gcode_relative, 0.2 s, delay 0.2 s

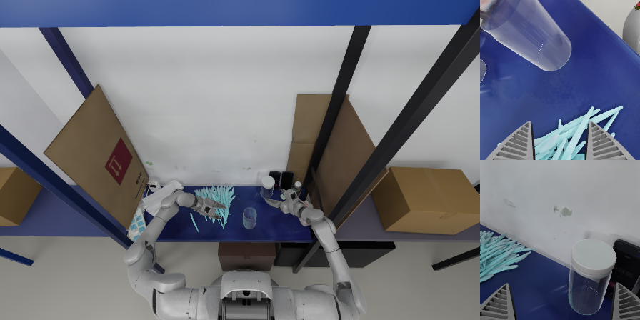R 588 -172 217, 69 47 -55, 57 -82 1, 107. L 533 143 99, 15 -56 -81, -78 44 -45, 58. Camera -74 7 1358, 63 2 -77, 2 -100 -1

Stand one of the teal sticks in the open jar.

T1 G91 G1 X-27.9 Y0.2 Z0.1 A0.1 B-0.3 C1.6 S108.3
T2 G91 G1 X3.2 Y7.3 Z-0.9 A4.0 B-1.8 C-3.0 S50.7
